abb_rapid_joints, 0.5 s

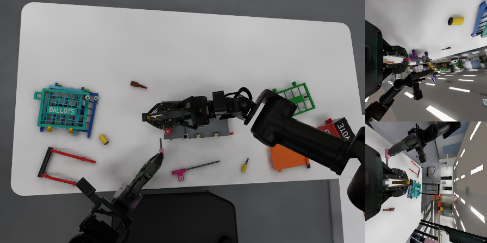R joints -62 -19 103 -61 -60 -24 37, 425 156 123, -7 96 -26, 100 7 0, 10. L joints 28 47 -25 -107 102 0 -26, 318 124 71, 75 -64 -14, 2 -20 98, 12. Camera 300 194 843, 15 -18 -97, -3 -98 18
T_ROB_R: MoveAbsJ [-62.2,-19.2,103.3,-61.4,-60.0,-24.3,36.8], vmax, fine, tool0;
T_ROB_R: g_MoveTo 9.7;
T_ROB_L: MoveAbsJ [28.5,46.7,-25.0,-107.5,102.0,-0.1,-25.5], vmax, fine, tool0;
T_ROB_L: g_MoveTo 11.5;

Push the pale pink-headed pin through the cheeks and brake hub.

T_ROB_R: g_MoveTo 0.0;
T_ROB_L: MoveAbsJ [21.6,43.2,-26.7,-97.9,106.5,6.9,-34.0], vmax, fine, tool0;
T_ROB_L: g_MoveTo 0.0;
